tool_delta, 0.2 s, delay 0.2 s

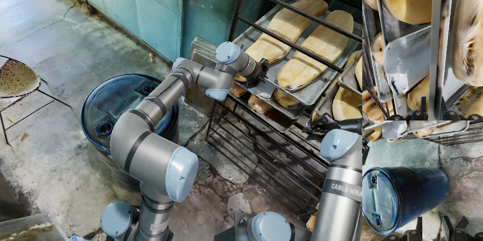R 429 641 342, -41 82 40, 60 57 -56, 30. L 366 719 652, 68 68 25, 49 -69 53, 18. Camera 1063, 1 85 52, 100 -1 0

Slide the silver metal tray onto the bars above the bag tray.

R500500500500500500501 L500500482499499500513
